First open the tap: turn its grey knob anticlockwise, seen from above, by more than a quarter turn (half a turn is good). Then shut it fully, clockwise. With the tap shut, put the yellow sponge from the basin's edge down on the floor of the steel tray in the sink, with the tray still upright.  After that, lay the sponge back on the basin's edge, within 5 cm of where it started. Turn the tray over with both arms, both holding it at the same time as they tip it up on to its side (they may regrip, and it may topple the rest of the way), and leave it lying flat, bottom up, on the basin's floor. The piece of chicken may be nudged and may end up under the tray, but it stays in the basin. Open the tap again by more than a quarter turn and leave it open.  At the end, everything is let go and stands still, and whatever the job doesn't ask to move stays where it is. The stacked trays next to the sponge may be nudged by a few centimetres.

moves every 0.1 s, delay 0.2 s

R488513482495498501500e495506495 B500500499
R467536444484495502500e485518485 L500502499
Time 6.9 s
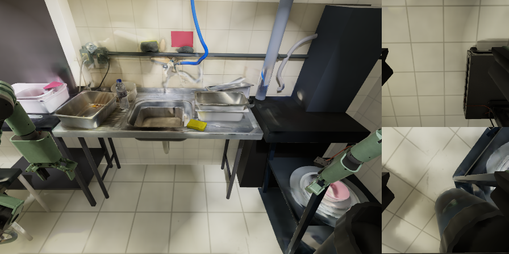C537 R612635351500596529576481562077e642621301 L386633350502600501600498502076e356610314 E500537

R455548412476492502500e478526477 L500502499
R466533427481493501500e481520481
R488512469492497500500e492508492
R499501496
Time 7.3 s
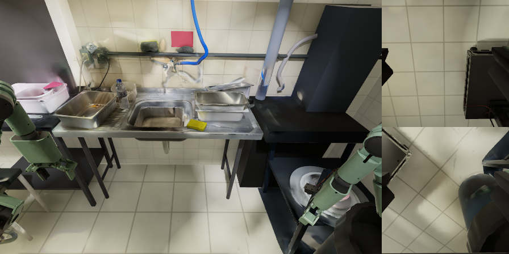C537 R598649326496600504571500570077e638626296 L386633350502600501600498502076e356610314 E500537

R501499502
R501499502
R501498502
R501499502
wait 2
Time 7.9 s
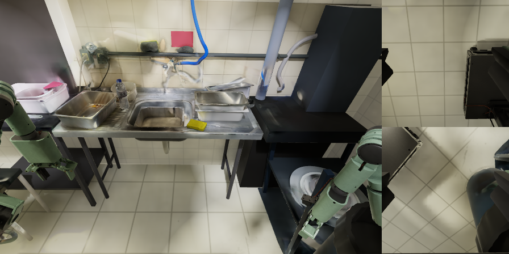C537 R596651321496600500570503572077e636628294 L386633350502600501600498502076e356610314 E500537

hold
L504499503500501500500e503499503
L515495511500506498500e512496511
L529489521499511497500e524491522
L543482529499516496500e536484532
L555474535500521495500e546476538
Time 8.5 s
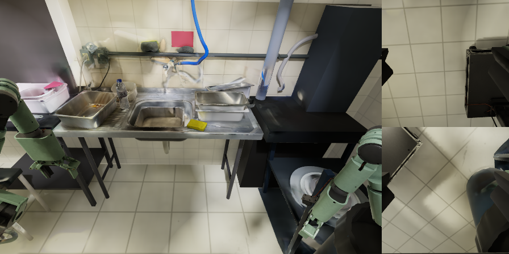C537 R596651321496600500570503571077e636628294 L390632353503600501600497495076e360609317 E500537

L564465537501524495500e554468540
L571457535501527496500e561458540
L575450530502529498500e564449537
L574445524503529500500e564443530
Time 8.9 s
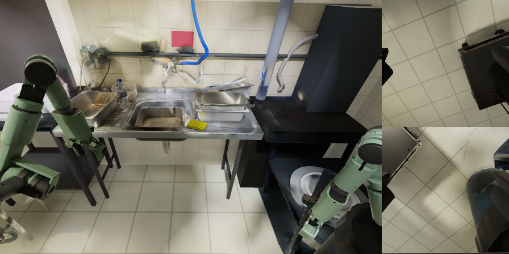C537 R596651321496600500570503571077e636628294 L418618369510599497590490457076e383595334 E500537

L572442516503529501500e564439522
L565442509503528502500e559438514
L557446503504525503500e553441506
L548452498504522504500e546447499
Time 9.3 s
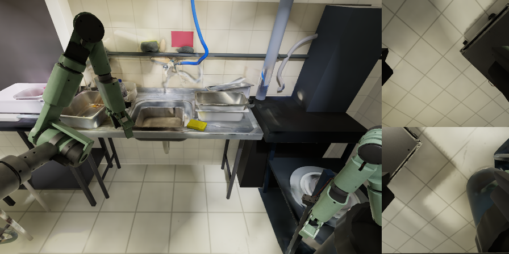C537 R597651321496600500570503571077e636628294 L448595377507600496562493422076e408572344 E500537

L538460495503518504500e538456496
L527470495503512503500e528466495
L515482497502507502500e515480496
L506493499e506491498
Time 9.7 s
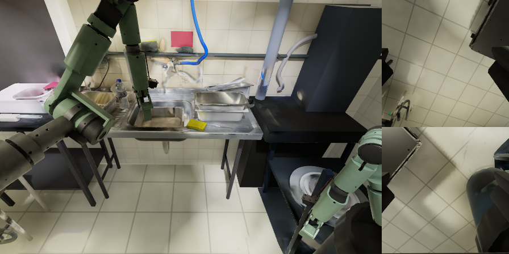C537 R596651321496600500570503571077e636628294 L463579375502600500540499408076e424554344 E500537

L501498500
hold
hold
hold
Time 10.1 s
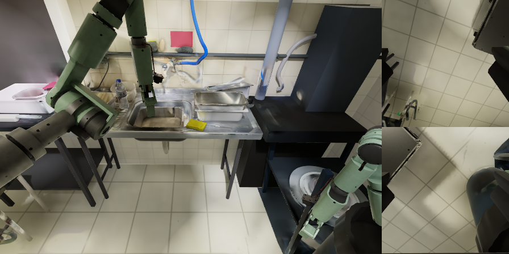C537 R596651321496600500570503571077e636628294 L466576375500600501536501407076e427550344 E500537

B505501500
B509502499
B514503499
B517505499
B519505499
B519506499
B519506499
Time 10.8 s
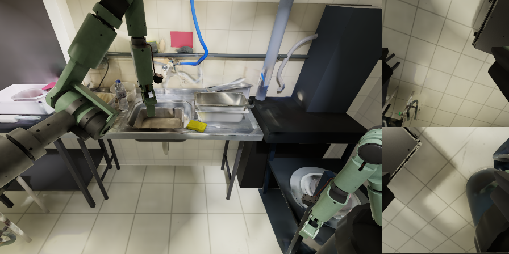C537 R598653322496600500570503571077e637630295 L468578377500600501536501407076e429552346 E500537

B519506499
B519506499
B519505499
B519505499
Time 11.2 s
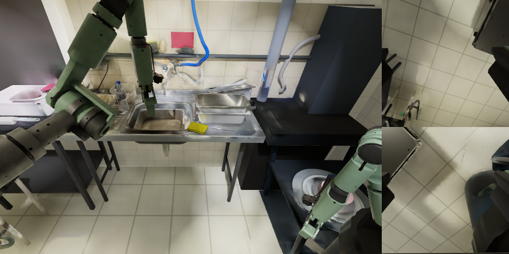C536 R596654327496600500570503571077e635631300 L466579381500600501536501407076e427553350 E500537

B519505499
B519505499
B519506499
B519506499
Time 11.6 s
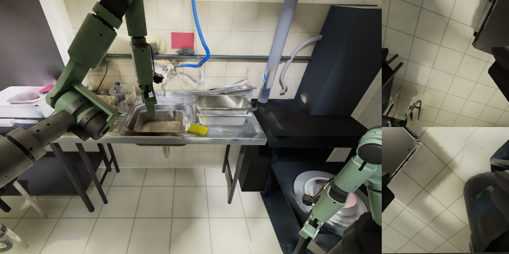C537 R595654321496600500571503571077e634631293 L465579376500600501535501406076e426552345 E500537

B519506499
B520506499
B520505499
B519505499
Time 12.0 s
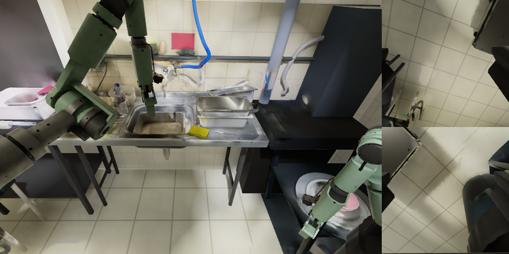C536 R597655324496600500570503571077e636633297 L466580379500600501536501407076e427554348 E500537

B519505499
B519506499
B519506499
B519506499
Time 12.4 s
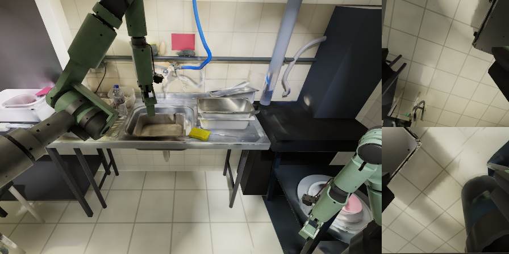C537 R598653320496600500571503571077e637631293 L468578376500600501535501406076e429552345 E500537

B519506499
B519505499
B519505499
B519505498
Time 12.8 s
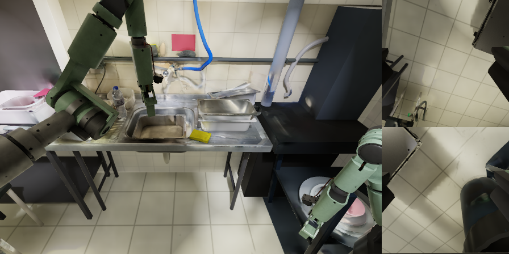C537 R594655326496600500570503571077e634633299 L464580380500600501536501407076e425554349 E500537

B519505498
B519506499
B519506499
B519506499
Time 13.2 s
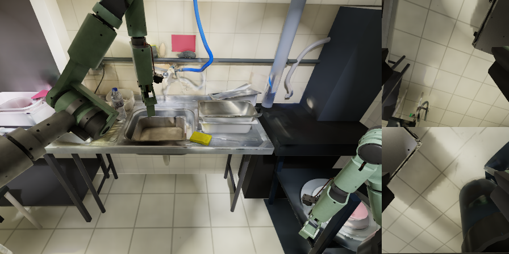C537 R597649324496600500570503571077e636626297 L467574378500600501536501407076e428548347 E500537

B519506499
B519505499
B519505498
B519505499
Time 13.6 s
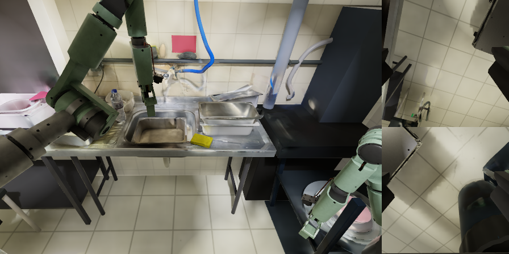C537 R602652325496600500571503571077e641629297 L472577380500600501535501407076e432551349 E500537

B520506499
B520506499
B520506499
B519506498
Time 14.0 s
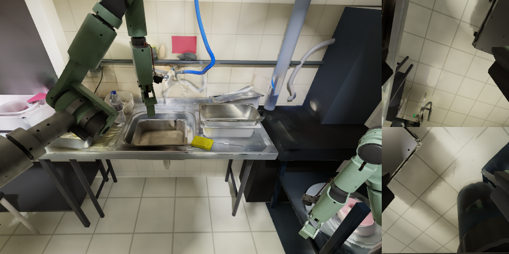C537 R599654323496600500570503572077e638631296 L468579376500600501537501407076e429553345 E500537

B519505498
B519505499
B519505499
B519506499
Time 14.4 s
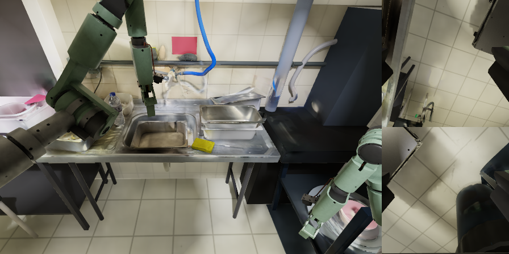C537 R594655325496600500571503570077e633633297 L465580380500600501535501406076e425554349 E500537

B519506499
B519506499
B519506499
B519505499
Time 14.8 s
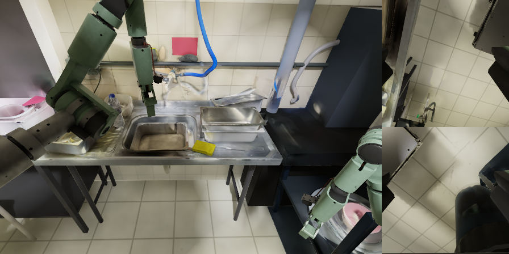C536 R600653324496600500569503573077e640631298 L469578376500600501538501408076e430552344 E500537

B519505499
B519505499
B519506498
B519506498
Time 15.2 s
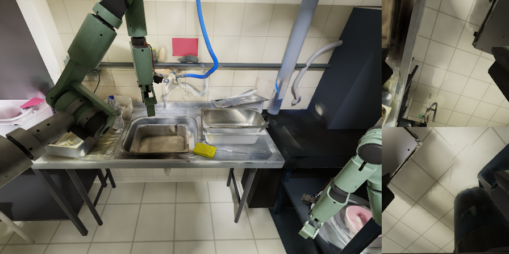C537 R599655321496600500570503571077e638632294 L468580375500600501536501407076e429554344 E500537

B519506499
B519505499
B519505499
B519505499
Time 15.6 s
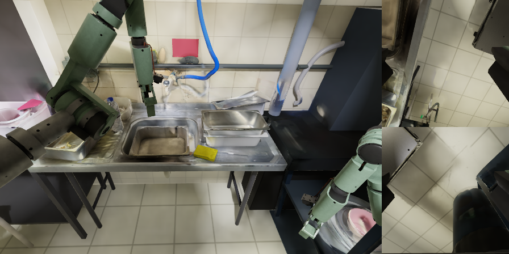C536 R596653323496600500571503571077e635630296 L466578379500600501535501406076e427552348 E500537

B519506499
B519506499
B519506499
B519506499
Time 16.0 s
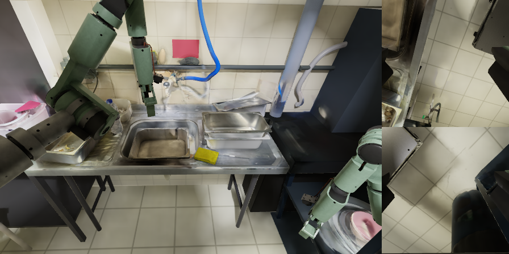C537 R598652324496600500570503571077e638629296 L468577378500600501536501407076e429551347 E500537

B519505499
B519505498
B519505498
B519506499
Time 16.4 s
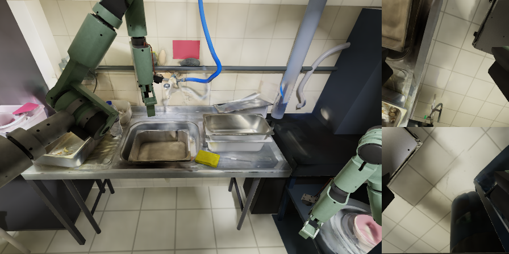C537 R598659322496600500571503570077e637636295 L468584379500600501535501406076e429558348 E500537

B519506499
B519506499
B519506499
B519505499
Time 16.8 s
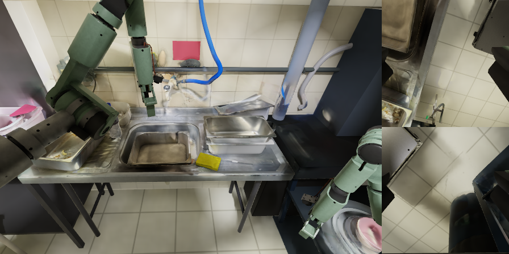C536 R597653322496600500570503571077e636630294 L467578376500600501536501407076e428552345 E500537

B519505499
B519505499
B519506499
B519506499
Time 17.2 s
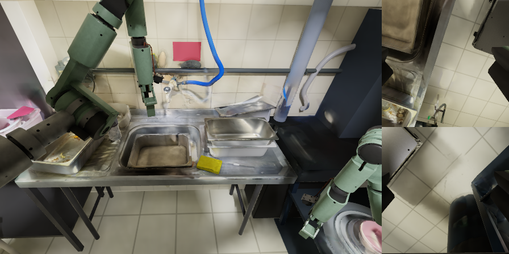C537 R598652326496600500570503571077e637629299 L468577381500600501536501407076e428551349 E500537

B520506499
B520506498
B520505498
B519505499
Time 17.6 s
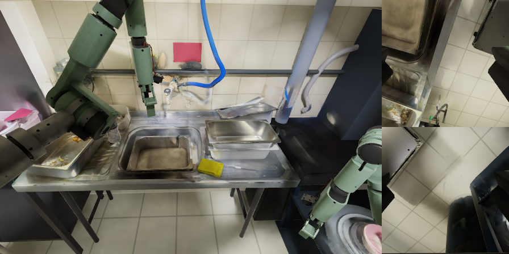C536 R598654324496600500570503572077e638631297 L468579378500600501536501407076e429553346 E500537

B519505499
B519506499
B519506499
B519506499
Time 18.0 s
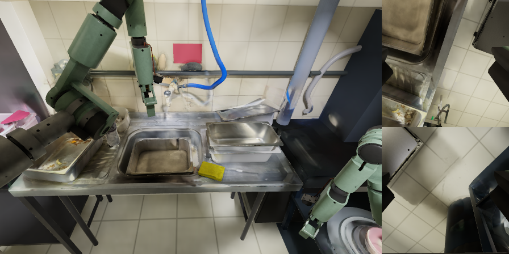C536 R599653324496600500570503572077e639630298 L469578378500600501537501407076e430552346 E500537

B519506499
B519505499
B519505498
B519505499
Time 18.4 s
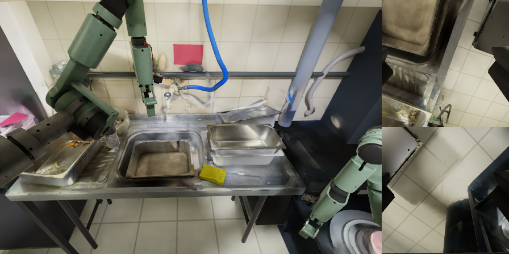C537 R598655322496600500571503571077e637632295 L468580378500600501535501407076e429553347 E500537

B519506499
B519506499
B519506499
B519506498
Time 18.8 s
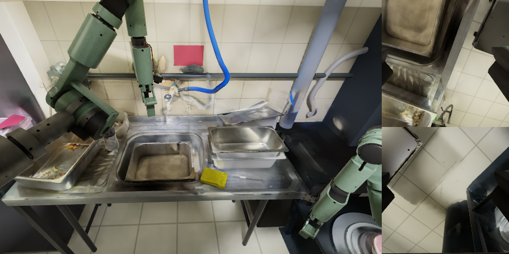C537 R598653322496600500570503571077e637630295 L468578377500600501536501407076e429552346 E500537

B519505498
B519505499
B519505499
B519506499
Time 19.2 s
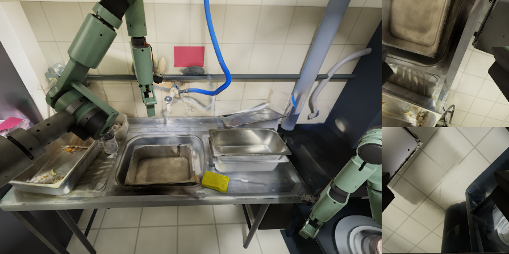C536 R597655318496600500571503570077e636632290 L468580373500600501535501406076e428553343 E500537

B519506499
B519506499
B519506499
B519505499
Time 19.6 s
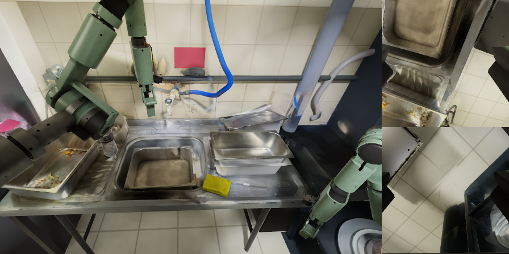C537 R597654321496600500569503572077e637631294 L466579374500600501537501407076e428553342 E500537

B519505499
B519505498
B519506499
B519506499
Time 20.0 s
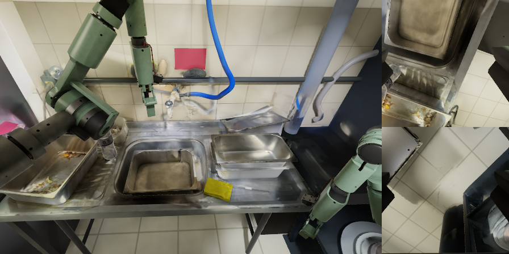C537 R595652324496600500569503573077e635629297 L464577375500600501538501407076e425551343 E500537

B519506499
B519506499
B519505499
B519505498
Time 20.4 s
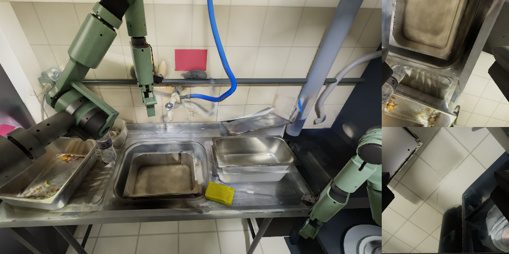C536 R599651324496600500570503571077e638628296 L468576379500600501536501407076e429549348 E500537

B519505498
B519506499
B519506499
B519506499
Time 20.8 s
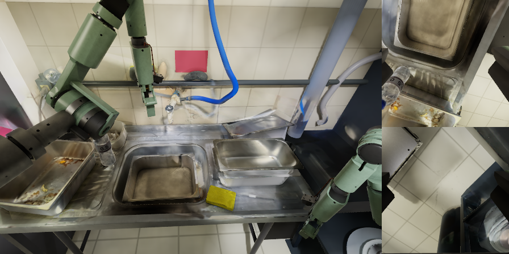C536 R600652322496600500570503571077e639629295 L470577377500600501536501407076e431551346 E500537

B519506499
B519506499
B519506499
B519505499
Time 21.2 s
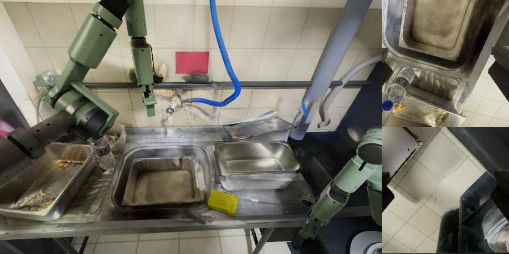C536 R600652326496600500569503573077e640629300 L468577378500600501538501407076e430551346 E500537

B519505499
B519505499
B519506499
B519506498
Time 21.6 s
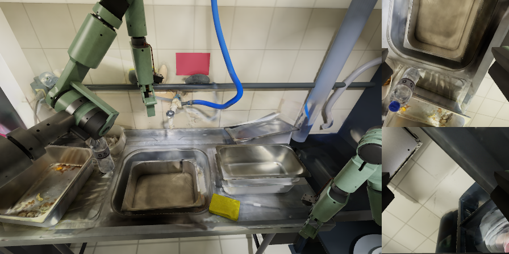C537 R598654322496600500570503572077e637631295 L467579375500600501537501407076e428553344 E500537

B515505499
B510503499
B505502499
hold
